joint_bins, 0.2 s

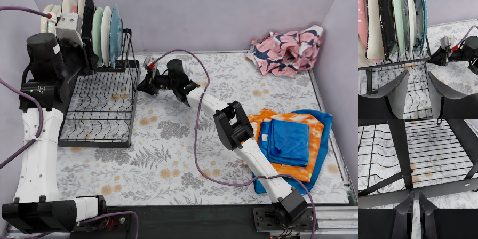R joints 36 166 139 16 -43 -5, 513 205 72, 18 97 -14, 98 -19 -3, 6. L joints 2 72 89 -36 13 3, 373 284 394, 93 -18 -32, -18 -98 2, 29. Camera -185 18 964, 52 2 -86, 0 -100 -2

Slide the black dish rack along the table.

127 123 116 136 123 127 16 127 130 127 130 126 128 80
